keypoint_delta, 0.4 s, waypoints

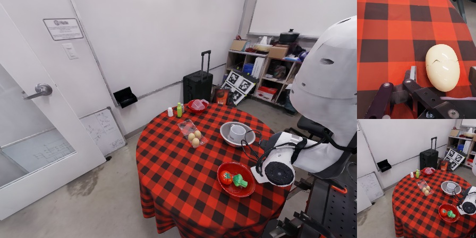R 457 621 369, 52 69 50, 78 -14 -61, 74. Camera 642, -3 63 78, 100 5 0

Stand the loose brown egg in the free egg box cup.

R501499500532492476469504524
